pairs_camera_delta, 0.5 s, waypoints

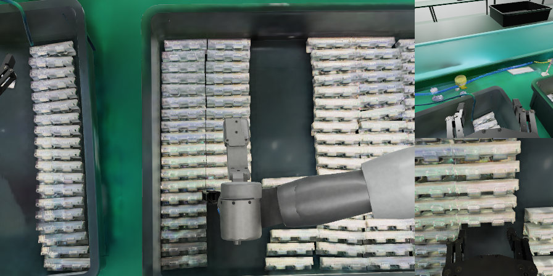R 42 107 981, -2 2 100, 100 -3 2, 63. L -331 -120 762, 21 -86 47, 98 21 -6, 72. Camera 1046, 0 -20 -98

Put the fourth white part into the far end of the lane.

R: position x=+0 y=-3 z=+12 rotation rx=-0.1 ry=-0.1 rz=-0.1 grip=-2
